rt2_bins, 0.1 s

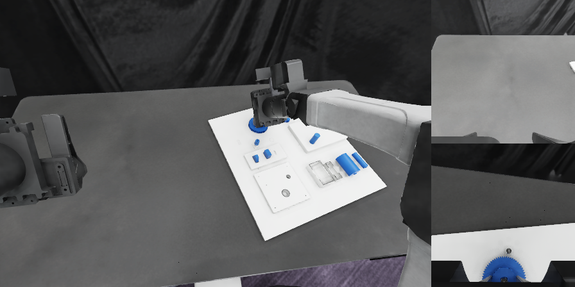R 534 -186 33, 66 7 -75, 11 -99 0, 31. L 330 246 232, 73 -1 -68, -3 -100 -1, 74. Camera 157 40 536, 53 -13 -84, -17 -98 4

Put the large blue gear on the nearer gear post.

0 128 129 129 128 128 127 89 128 128 128 128 128 128 1
